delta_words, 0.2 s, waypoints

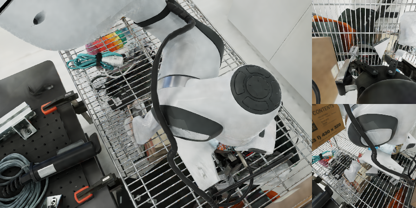R 136 620 157, 1 100 2, -51 -1 86, 89. Camera 703, 0 91 42, 100 0 0

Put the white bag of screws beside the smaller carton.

R left 56 up 9 away 20 tipnear 1 ccw 3 tipleft 1
